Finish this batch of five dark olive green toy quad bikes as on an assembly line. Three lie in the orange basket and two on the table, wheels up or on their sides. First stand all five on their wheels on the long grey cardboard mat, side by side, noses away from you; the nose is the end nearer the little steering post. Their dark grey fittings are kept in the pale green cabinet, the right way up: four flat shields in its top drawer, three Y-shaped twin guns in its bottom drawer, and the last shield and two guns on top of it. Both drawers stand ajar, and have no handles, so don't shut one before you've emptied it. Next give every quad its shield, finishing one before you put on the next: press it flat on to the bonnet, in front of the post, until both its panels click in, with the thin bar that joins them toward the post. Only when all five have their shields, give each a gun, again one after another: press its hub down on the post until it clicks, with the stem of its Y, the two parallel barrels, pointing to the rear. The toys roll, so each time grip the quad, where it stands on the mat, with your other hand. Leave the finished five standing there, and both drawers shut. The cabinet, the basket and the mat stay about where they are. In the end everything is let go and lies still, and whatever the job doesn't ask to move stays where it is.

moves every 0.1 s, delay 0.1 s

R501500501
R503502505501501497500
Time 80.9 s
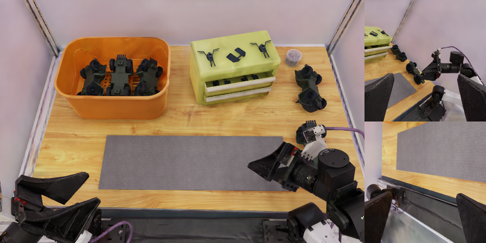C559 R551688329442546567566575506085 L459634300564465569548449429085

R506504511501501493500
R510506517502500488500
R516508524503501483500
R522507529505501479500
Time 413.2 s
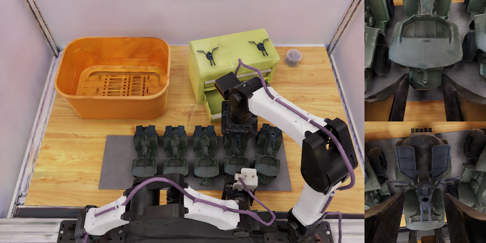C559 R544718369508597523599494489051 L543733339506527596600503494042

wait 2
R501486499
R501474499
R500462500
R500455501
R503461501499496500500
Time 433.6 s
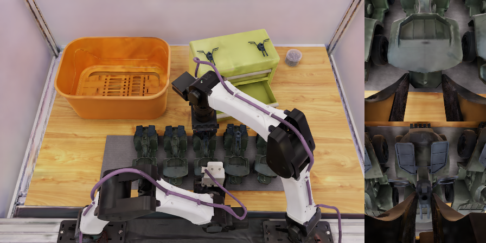C559 R518716367507598518600493500017 L520733337498541591600503501042

R499513500
R499512500
R499512500
R499511500
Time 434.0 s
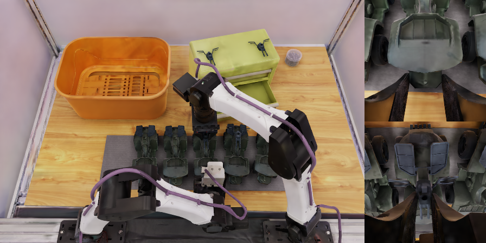C559 R518716367506598519600494500017 L520733337498541591600503501042

R499511500
R499510500
R499509500
R499507500
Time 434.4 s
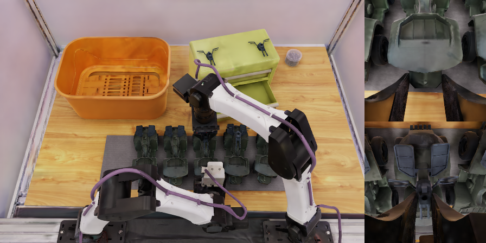C559 R518717367506598519600494500017 L520733337498541591600503501042

R499506500
R499506500
R499506500
R499505500
R499505500
R499505500
R499505500
R499505500
R499505500
R499505500
R499502500
R499499500
R499499500499500499536
R499499500499500499536
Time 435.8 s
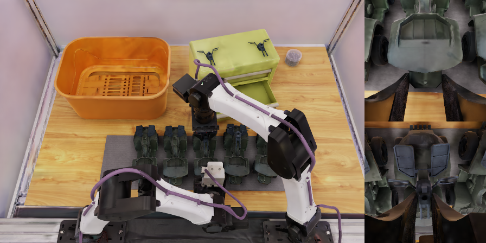C559 R518717367506598518600494500019 L520733337498541591600503501042

R499499500499500500532
R500493500
R499487500
R500486500
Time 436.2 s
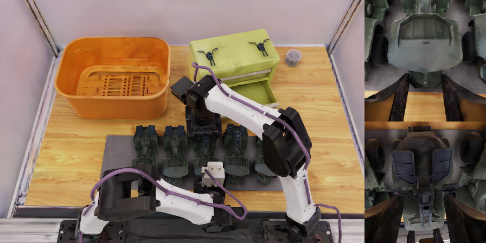C559 R518721367508598516600492500051 L520733337498541591600503501042

R500486500
R500474500502500502500
R501462500
R502453499502500502500
R506453496
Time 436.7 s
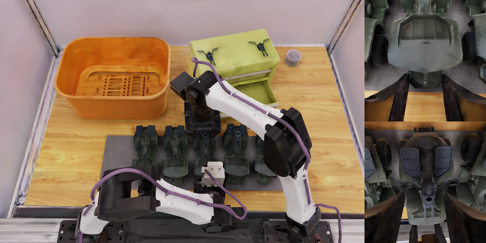C559 R516713369504598519600495500051 L520733337498541591600503501042

R513462506504496501500
R518469518508492502500
R519476526510490503500
R528480531514487504500
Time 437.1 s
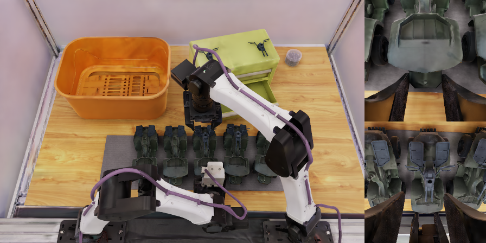C559 R517704372501597524600498504051 L520733337498541591600503501042

R535485534518485505500
R532491527516486504500
R532493529515487504472 L500500500500500500528
R529497532513489503472 L500500500500500500528
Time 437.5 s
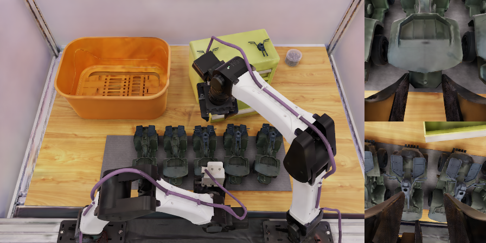C559 R528700379494593535599501513045 L520733337498541591600503501044

R529503529510490502480 L500500500500500500523
R534506529509491501500
R536504528510492501500
R532502524509492501500
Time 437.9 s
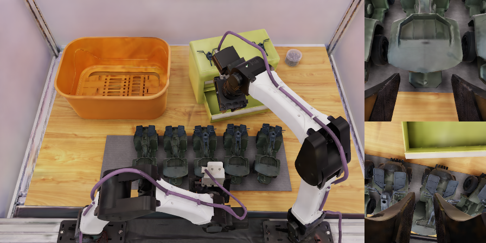C559 R536702385491592539598502518024 L520733337498541591600503501068

R534504522509493501500 L500496495
R535507520508492501500 L500491489
R530509516507493501500 L500490488
R533511514506494501500 L500485483
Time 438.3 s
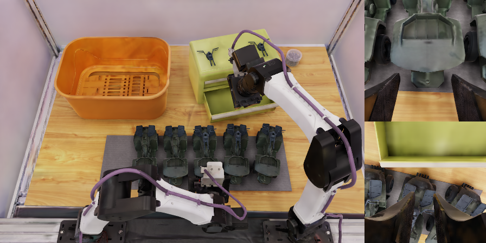C559 R549705390489590543598501522024 L519732336498541591600503501068

R534512514506495501500 L498483478
R528509511505496501500 L497485481
R527511511505498501500 L486483479
R524513510506498500500 L475482478500499499500
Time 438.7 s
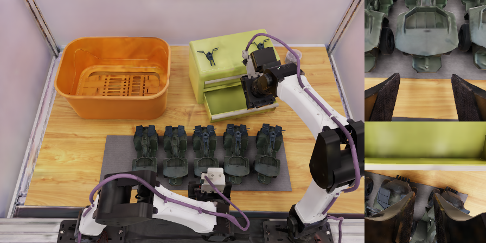C559 R559709393489589544598501521024 L519729331499540592600502500068

R518512507505498500500 L475485481
R513514501503498500500 L465492488
R510513499501498500500 L458500496499497502500
R508515495 L454505501499497503500
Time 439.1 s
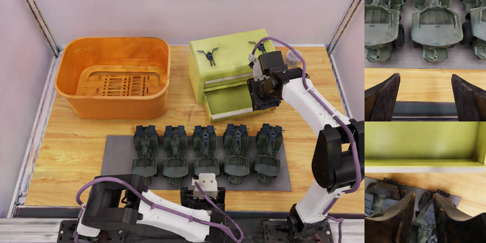C559 R563714392489589544598501522024 L511724326501539592600499500068

R507511497 L463507504499497502500
R506506500 L472509506498498502500
R504500503503499500500 L479512507498498502500
R504499504503499500500 L484512507498498502500
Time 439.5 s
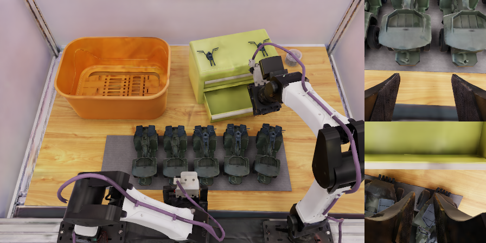C559 R563717391489590542598501522024 L501724328499539592600500501068

R504499503 L488511507498499502500
R504499502 L489510506498499503500
R502500501 L490509505498500503500
L490508505499500503500
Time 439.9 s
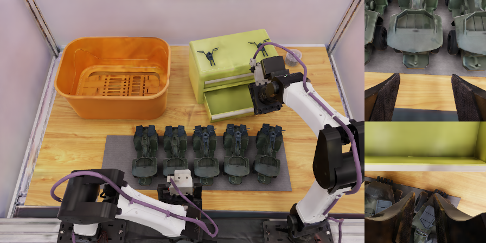C559 R564717391489589544597501523024 L499726330498539592600499502068

L490509505499500503500
L491508505499499503500
L493507504499499503500
L495506503499500503500
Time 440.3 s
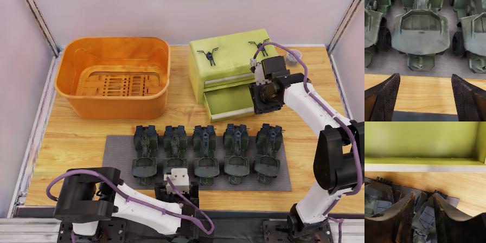C559 R564716392489589544597501523024 L497727331498540592600499503068

L495505502499500504500
L495505501499500504500
L496504501499500504500
L496504501499500504500
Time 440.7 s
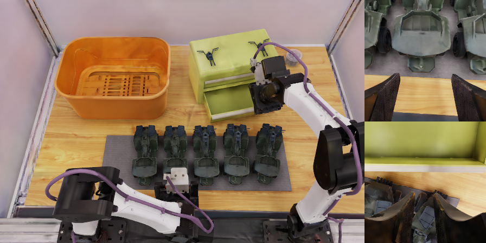C559 R564716392489589544597501523024 L497727331498540592600499503068

L496504501499500503500
L496504500
L497504499
L499503499
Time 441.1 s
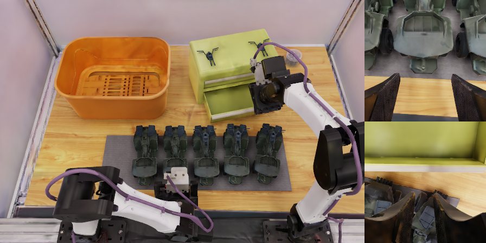C559 R564716392489589544597501523024 L496727332497540592600501503068

L500502499
L500502499
L500502499
hold
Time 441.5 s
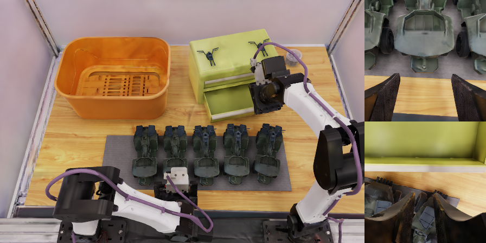C559 R564716392489589544597501523024 L496728331497540591600501503068

hold
R499507506503500501500
R498513512506500501500
R498520513506500501500
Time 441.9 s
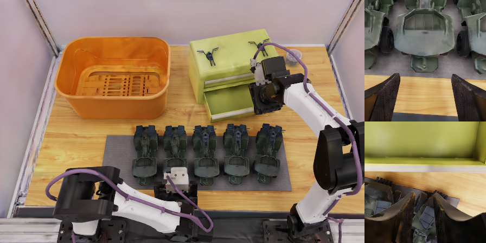C559 R564718391489589544597501523024 L496728331497541591600501503068

R497522514506500502500
R496519518507500502500
R495519521508500502500
R493512529512500503500
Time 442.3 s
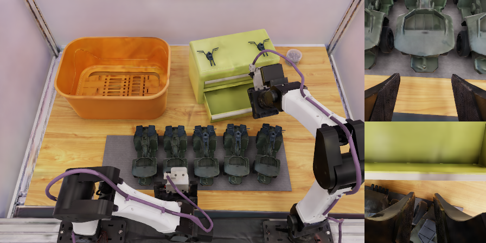C559 R564724393488587548597501523024 L496728331497541591600501503068

R492505536517500504500
R491496540521500505500
R491491542525500506500
R490487543527500506500
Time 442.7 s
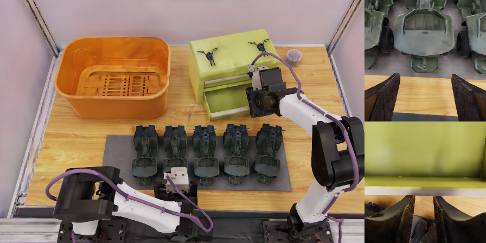C559 R563727400486580559597500523024 L496728331497541591600501503068

R490484542529500507500
R490480542531500507500
R491477542532500507500
R490475541532500508500
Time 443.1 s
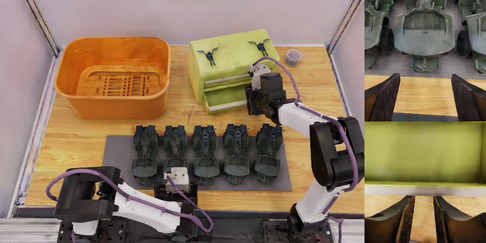C559 R561727407482565574597500524024 L496728331497541591600502503068

R491475541532500508500
R491482537528500507500
R492489531524500506500
R493493526518500505500
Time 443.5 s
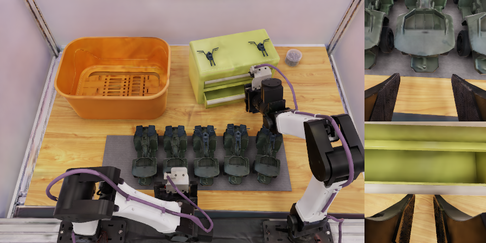C559 R559727414479548585597499524024 L496728331497541591600502503068

R494494523514500504500
R496491519511501503500
R496489518509501503500
R496487518508501503500
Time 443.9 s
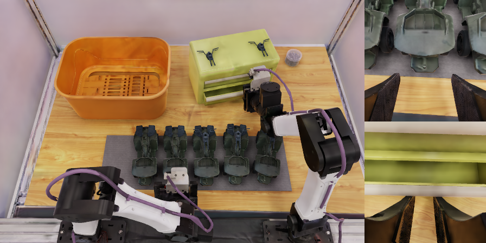C559 R559728417479542588597499524024 L496728331497541591600502503068

R496487518508501503500
R496486520508501503500
R495485522508501503500
R495483524508501503500
